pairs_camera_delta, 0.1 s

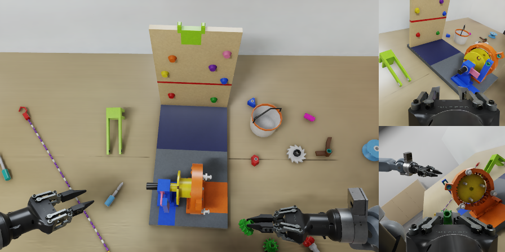R 146 229 746, -98 3 18, 14 -44 89, 16. L -245 169 747, 68 -18 71, 67 55 -50, 36. Camera 913, 0 -45 -90

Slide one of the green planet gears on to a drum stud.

R: position x=+1 y=-18 z=+7 rotation rx=-11.4 ry=-2.0 rz=+12.6 grip=-16 | L: position x=+0 y=+0 z=+0 rotation rx=-0.1 ry=+0.1 rz=-0.1 grip=-1
